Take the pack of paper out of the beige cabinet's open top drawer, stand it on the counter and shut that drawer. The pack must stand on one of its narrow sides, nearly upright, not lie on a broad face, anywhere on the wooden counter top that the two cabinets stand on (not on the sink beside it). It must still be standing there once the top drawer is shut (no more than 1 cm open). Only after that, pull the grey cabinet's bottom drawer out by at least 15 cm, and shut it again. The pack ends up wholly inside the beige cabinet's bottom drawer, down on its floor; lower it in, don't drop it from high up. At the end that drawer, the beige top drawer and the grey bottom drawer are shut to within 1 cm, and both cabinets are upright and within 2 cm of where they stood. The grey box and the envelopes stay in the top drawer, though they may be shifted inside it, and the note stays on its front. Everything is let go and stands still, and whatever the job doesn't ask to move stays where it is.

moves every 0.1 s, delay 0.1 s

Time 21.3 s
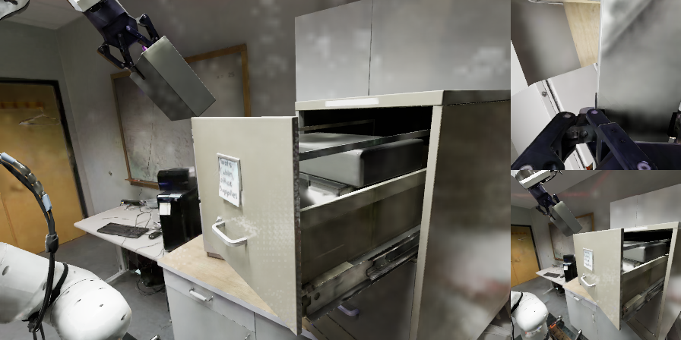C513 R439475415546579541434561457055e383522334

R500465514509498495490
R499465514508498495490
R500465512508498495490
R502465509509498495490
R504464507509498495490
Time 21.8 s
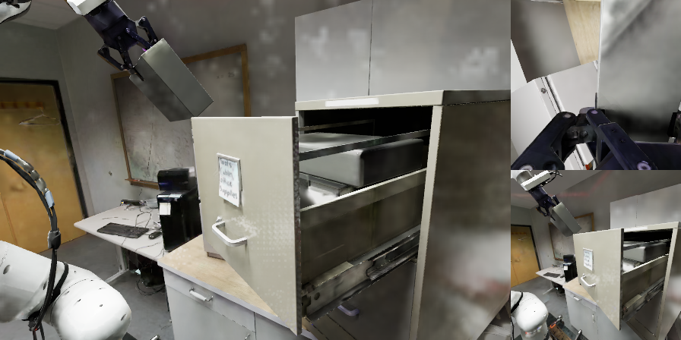C513 R437475418546579541434561456055e382522335

R505464505509498495490
R505464505509498495490
R505464505509498495490
R505465503508498495490
R503468500507498496490
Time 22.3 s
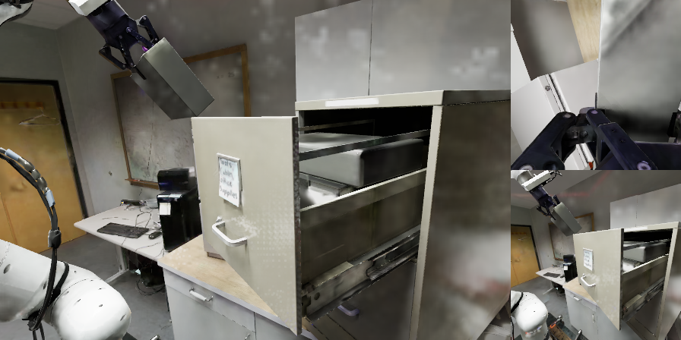C513 R438474420547578543434563458055e383521336

R500473496505498496490
R497478493504498497490
R496483492503498497490
R495489493502499498490
R496496495
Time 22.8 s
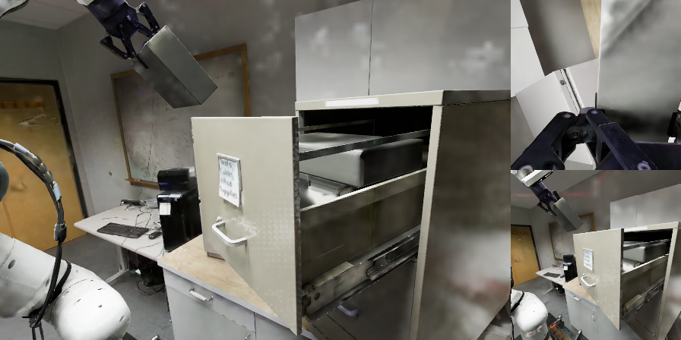C513 R439467421548574547437567460055e384520339

R498501498
R499505499
R500506499
R500505499
R500505500
